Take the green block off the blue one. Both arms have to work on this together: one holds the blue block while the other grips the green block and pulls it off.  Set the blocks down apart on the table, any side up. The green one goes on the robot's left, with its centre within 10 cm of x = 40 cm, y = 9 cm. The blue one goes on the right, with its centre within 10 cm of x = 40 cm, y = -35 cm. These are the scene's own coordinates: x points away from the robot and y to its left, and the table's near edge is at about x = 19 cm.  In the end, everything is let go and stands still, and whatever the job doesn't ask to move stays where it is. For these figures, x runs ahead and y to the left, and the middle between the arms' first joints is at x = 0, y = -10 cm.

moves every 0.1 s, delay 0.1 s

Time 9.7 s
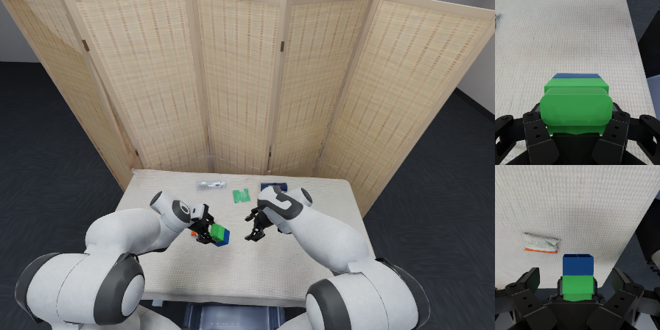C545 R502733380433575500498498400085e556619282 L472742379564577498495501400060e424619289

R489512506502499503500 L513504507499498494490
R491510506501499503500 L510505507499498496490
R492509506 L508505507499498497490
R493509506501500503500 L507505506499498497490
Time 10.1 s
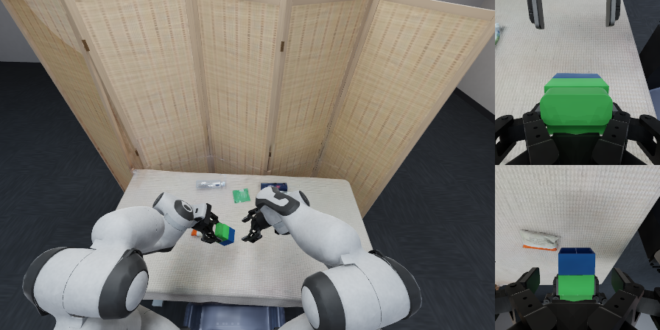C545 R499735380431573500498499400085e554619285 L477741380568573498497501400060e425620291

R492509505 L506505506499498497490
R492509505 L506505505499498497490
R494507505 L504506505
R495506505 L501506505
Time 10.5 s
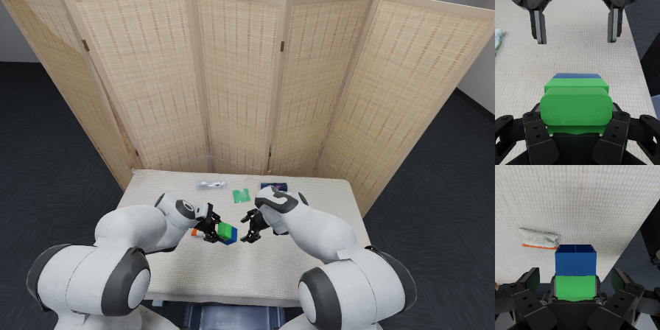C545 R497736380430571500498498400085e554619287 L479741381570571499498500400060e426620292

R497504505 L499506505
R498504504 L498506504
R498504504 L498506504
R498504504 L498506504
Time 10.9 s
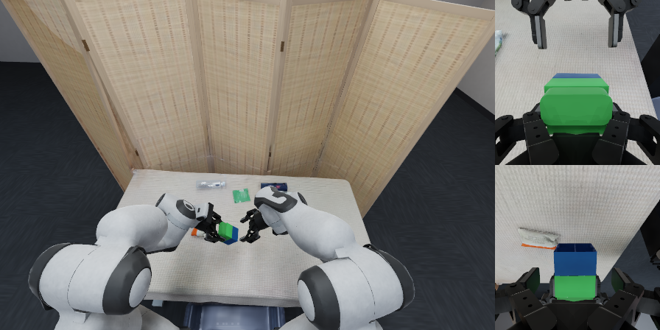C545 R497737381430571500499498400085e553619288 L480741381571571499498500400060e426620293

R499504503 L497506503
R499503503 L497504503
R500501502 L498502502
hold
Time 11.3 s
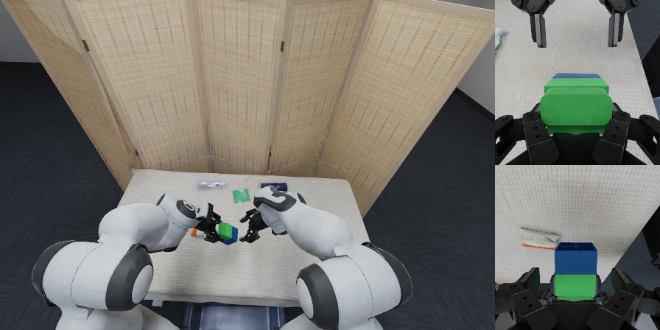C545 R497738382430571500499499400085e553620289 L479743382571571499498500400060e427620294

hold
hold
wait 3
R490510499501500501500
R481518499
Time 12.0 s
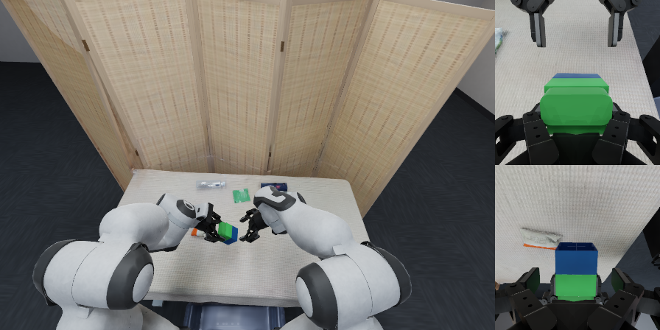C545 R496738382429571501498500400085e552620290 L479743382571571499498500400060e427620295

R481520499
R480524498
R481523500
R482520502
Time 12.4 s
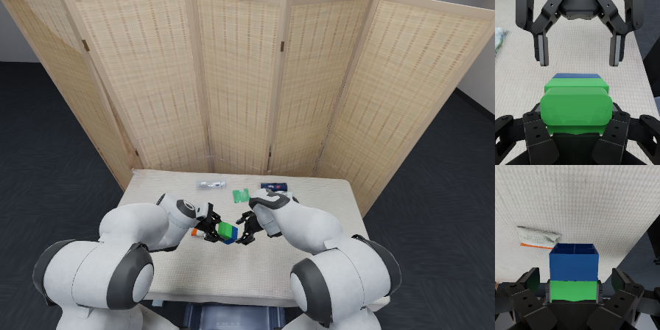C545 R490743381429570502498500400085e549620294 L479743382570571499499500400060e427620295

R484518502
R486515503
R489512503
R490510503
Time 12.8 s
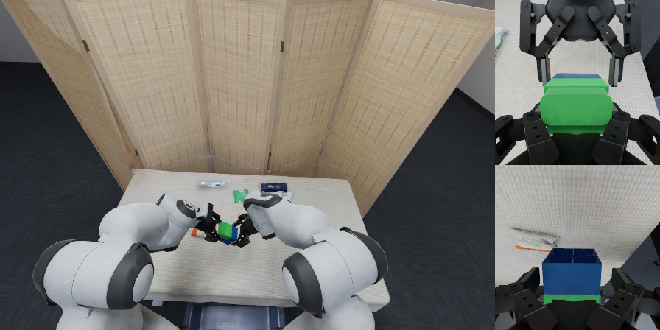C545 R486748381429570501498500400085e546621298 L479743382570571499499500400060e427620295

R491509502
R491508502
R491508501
R492507501
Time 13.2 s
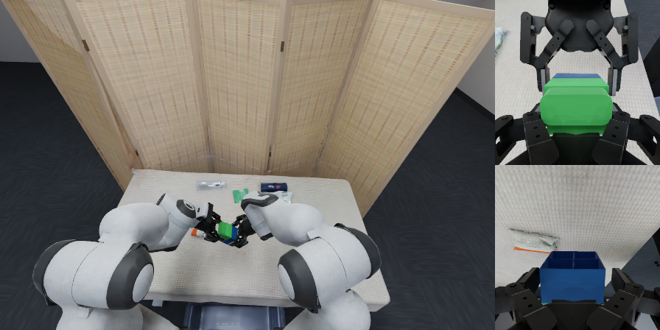C545 R484750382429570501498500400085e544622300 L479743382570571499499500400060e427620294

R494505501
R496503501
R497502502
R498501501
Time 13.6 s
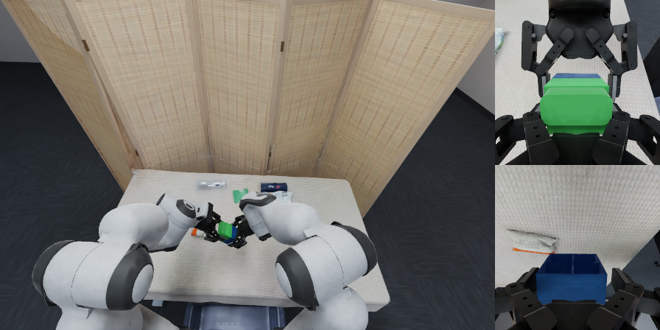C545 R483751382429571501498500400085e543622301 L479742382570571499499500400060e427620294

R498501501
hold
hold
hold
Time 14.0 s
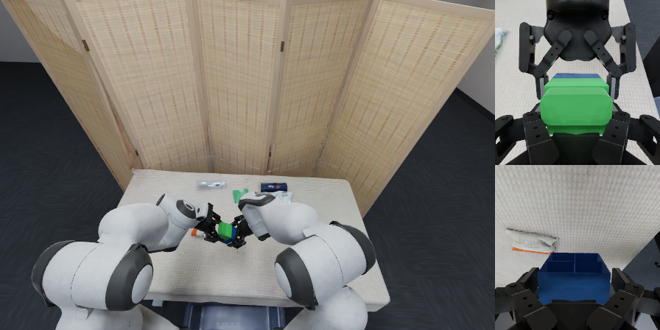C545 R483751382429571501499500400085e543622302 L479742382570571499499500400060e427620294

hold
hold
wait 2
R501499500500500501460
R500499499500500501460
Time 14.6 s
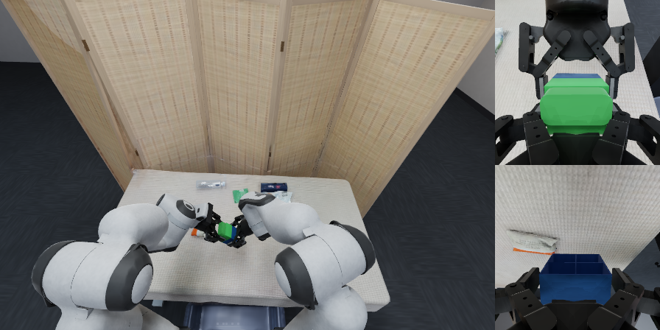C545 R483751382429571502498500400081e543622302 L479742382570571499499500400060e426620294

R500500499500500501460
R499500499499500500460
R499500498499500500460
R500500499499500500460
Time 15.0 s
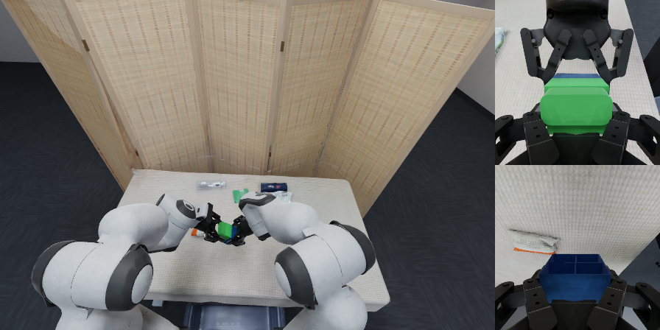C545 R483751382429571502498501400060e543622302 L479742382570571499499500400060e426620294

R500500499499500500460
R500500499499500500460
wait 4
L496495500500500501490
L491490500501499503490
L484484500501498504490
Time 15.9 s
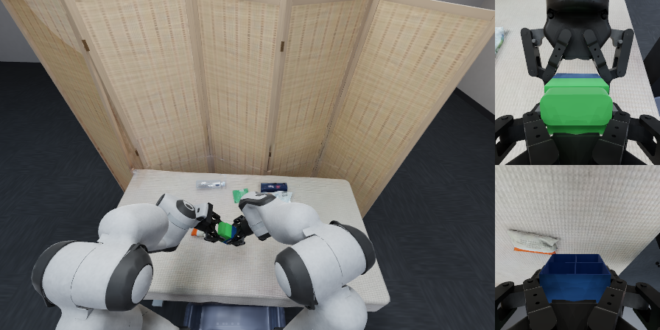C545 R483751382429571502498500400060e543622302 L479742382570571499499500400060e426620293

L479479500502498504490
R502501499 L478477501502498504490
R505503500 L478477501503498503490
R505504499 L480480501502499502490
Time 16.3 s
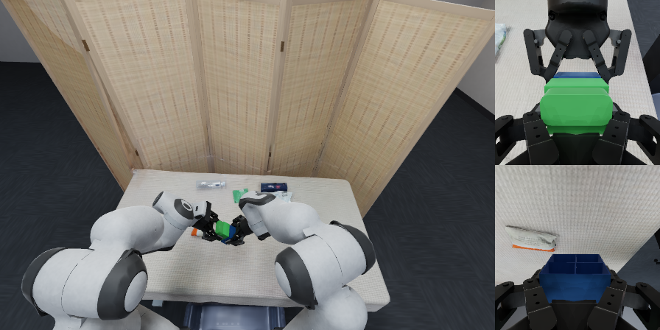C545 R482750382428570501498500400060e543622302 L475738382568574501501501400060e424619289

R503503499 L482484500
R502501499 L483490498500500502490
L484494496
R499498500 L484495496
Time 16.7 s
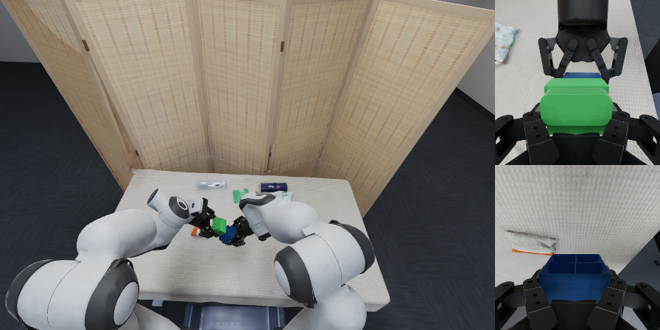C545 R483752382429571501498499400060e543623302 L473733383567574504502503400060e422619284

R499497500 L484494496
R498497499 L486496496499501502490
R498497499 L488497497
R498497499 L490499496
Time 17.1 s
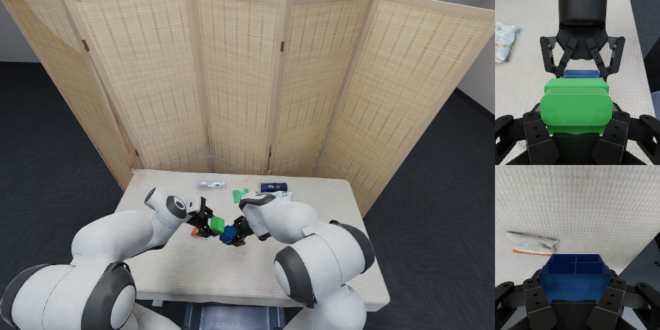C545 R483752382429571501498499400060e543622302 L471732383566575504502503400060e421619283

R499497499 L491500496
R499498499 L491501496
L491501497
L492501498
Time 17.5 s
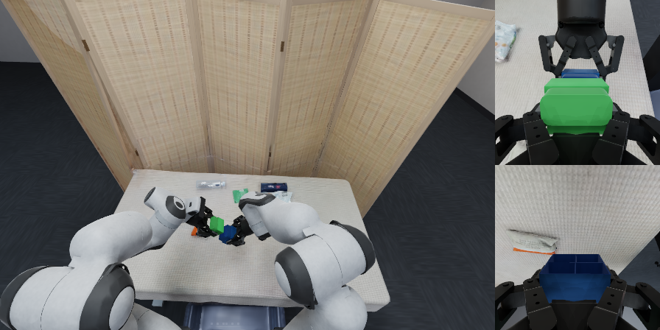C545 R483751382429571501498500400060e543622302 L470732382566575503502502400060e421619282

L495500499
L498500499
hold
hold
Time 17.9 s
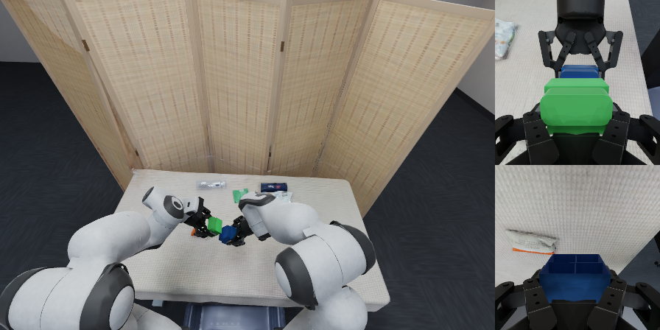C545 R483751382429571501498500400060e543622302 L468732382566575502501502400060e421619282

hold
R515502501500500496490 L493505498500500504490
R530505500500500491490 L485511496500500508490
R543506500500500488490 L478515495500500511490
R549505499500500486490 L475518495501499513490
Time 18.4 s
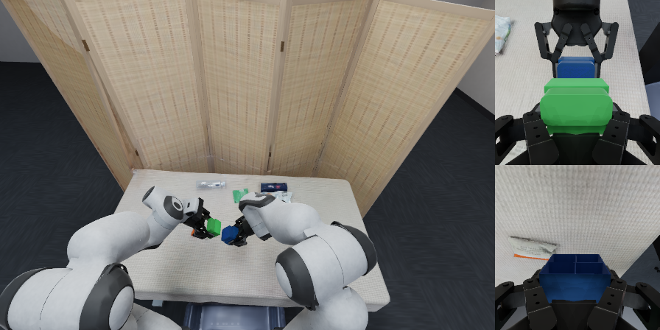C545 R489753382435576501499500400060e544622301 L465734380562579500500501400060e421619281

R552505499500500486490 L475519495502499515490
R552505498500500486490 L476519495502499515490
R552505498500500486490 L478520495502499515490
R552506497499500486490 L478521496502500515490
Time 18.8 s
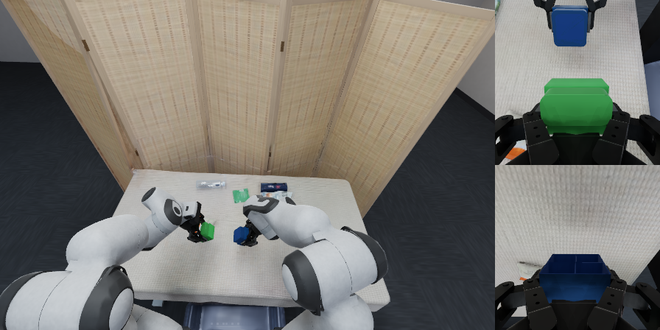C545 R504755382448585501499501400060e547621298 L457740378550587500500500400060e421619280

R552507497499501485490 L478523496501500515490
R553507497499501485490 L480525497501500515490
R553508497499501485490 L481527498501500515490
R553508497499500485490 L482529499501500515490
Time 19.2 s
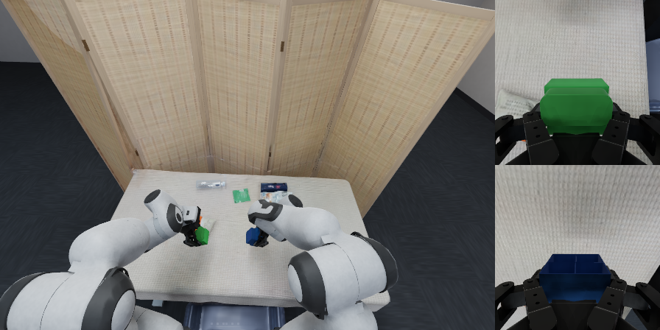C545 R519757382462593501499500400060e550620295 L451745376537593500499500400060e423619280

R553509497499500485490 L484532501501500515490
R553510497499500485490 L485534502501500516490
R553511497499501485490 L487535503501500516490
R552516496499501485490 L489537503500500515490
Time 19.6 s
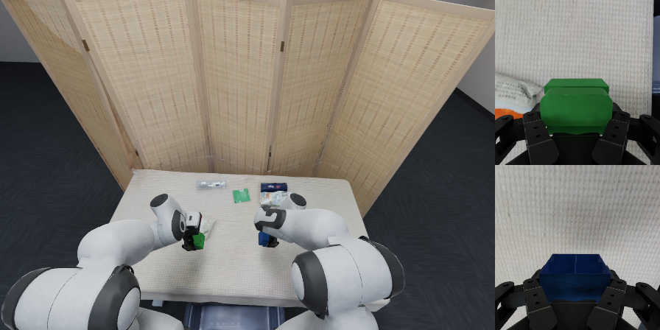C545 R534759382478597501499500400060e552620294 L446753374523597500499500400060e425619283

R551519496499501485490 L491538504500501515490
R550523496499501485490 L493538505500501515490
R545531497499500487490 L495543506501501514490
R539536498498500489490 L498544506501500511490
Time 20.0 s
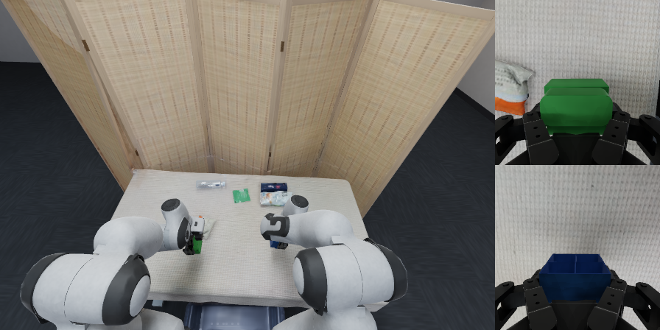C545 R547762381492600502499502400060e552621296 L442762373507600500498500400060e427620290

R532537498498500491490 L500543506500500509490
R523536499497501494490 L502540506500500505490
R516533500497501496490 L503535507
R512530500498500498490 L504530509
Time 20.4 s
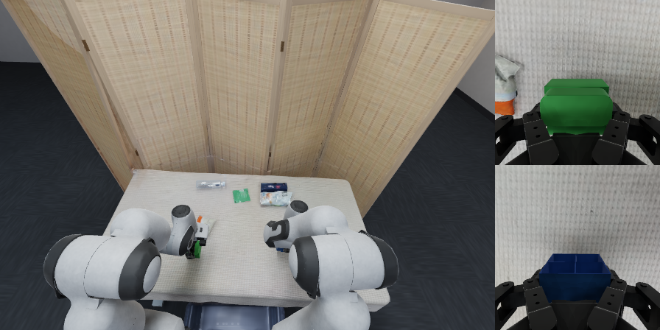C545 R553771380498600502499502400060e551622303 L441771372500600499499499400060e429621300

R510526501 L504526509
R508522502 L504522510
R507520502 L505520511
R507519502 L505519511
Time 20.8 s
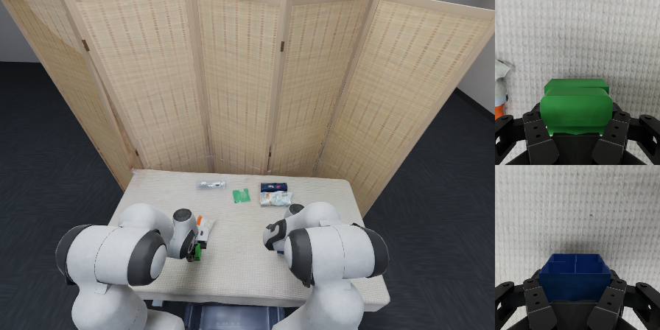C545 R554775380499600502497502400060e550624308 L441776372499600499499499400060e430623306

R508519502 L505518511
R508519502 L505519510
R508516503 L505516510
R508513503 L504513510
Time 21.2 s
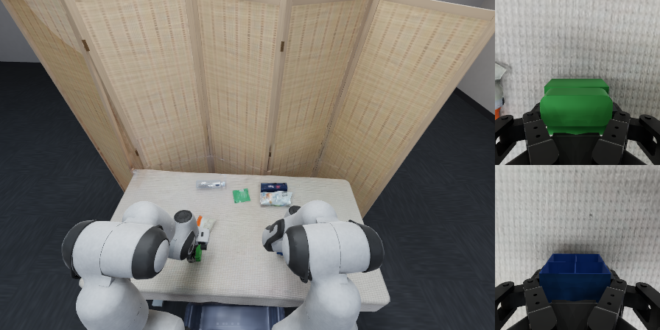C545 R554778380499600502497502400060e549625310 L441779372499600499499499400060e431624309

R507511503 L504511510
R507509503 L504509511
R507509503 L504508510
R507509503 L504508510
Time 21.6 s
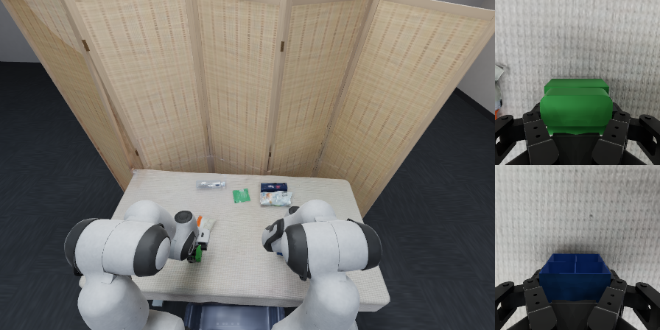C545 R554779380499600502497502400060e549625312 L441779373499600500499500400060e431624311

R506508502 L504508508
R504507502 L503507505
R502504501 L502504503
L501501501
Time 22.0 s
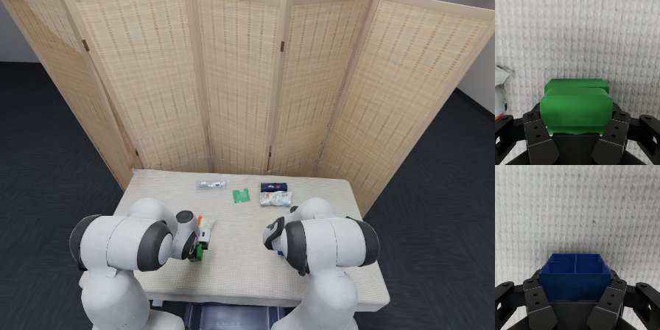C545 R556780381499600501499501400060e549626314 L442781375500600500499500400060e431625313

hold
hold
hold
R500501499499500500525 L500500499500500500525
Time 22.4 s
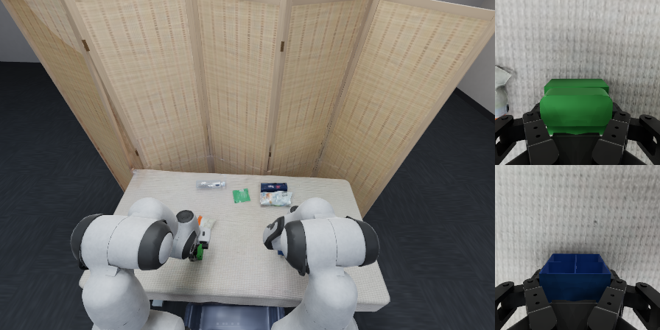C545 R556780381499600501499501400060e549626314 L442781375500600500499500400060e431626314

R500501499499500500525 L500500499500500500525
R500501499499500500525 L500500499500500500525
R500501499499501500518 L500500499500500500518
R499499499499501500509 L500499500500500500510
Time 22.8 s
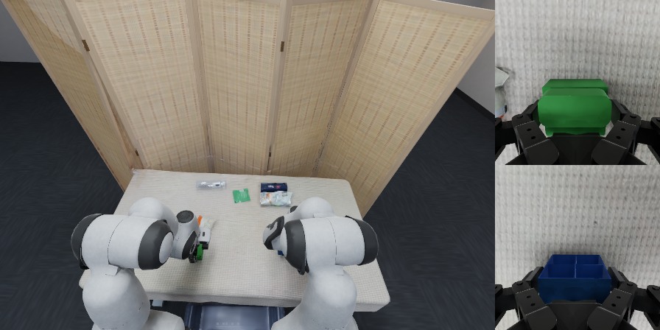C545 R556781381500600500499500400084e549627315 L442782375500600500498500400083e431626314

R499497499
R499497499 L500498500
R499497498
R499497498
R499497498
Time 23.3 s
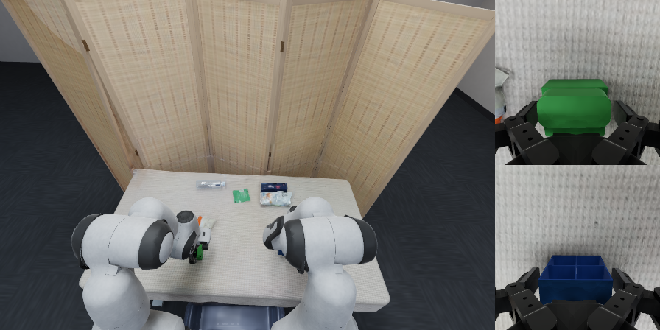C545 R556781381499600500499500400085e549627315 L442782375500600500498500400085e431626314

R499497499
R499497499
R499497499
R500475499 L500476500
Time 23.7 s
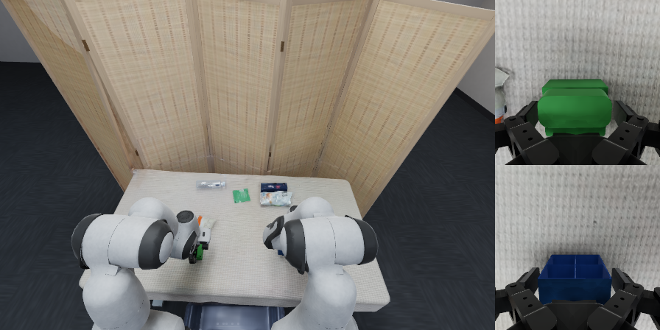C545 R556781381499600499498499400085e550626312 L442782375500600500498500400085e431625312

R500454499 L500453500
R499434500 L500433499
R498422500 L499419497
R497441498 L500436495
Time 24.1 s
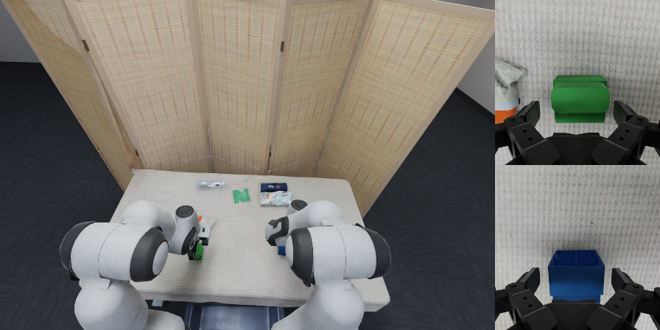C545 R556767382500600498498498400085e552623303 L442769377499600500498500400085e430622303

R497464497 L500459492
R498487495 L501482489
R500502494 L501498487
R500507494 L502504487497500498500
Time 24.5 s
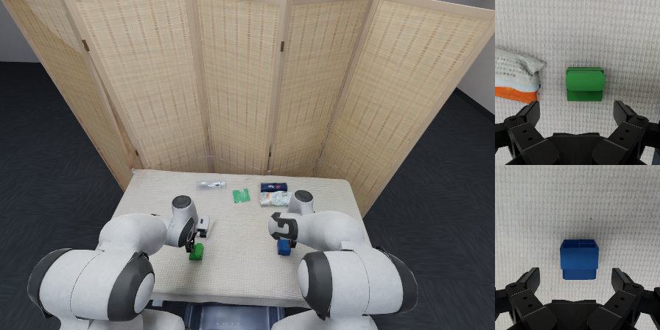C545 R555756382498600500497500400085e555620291 L442758378498600503499503400085e428619290

R500507496 L502503489497501498500
R500505498 L502501492
R500504501 L501499496
R500502503 L501498499
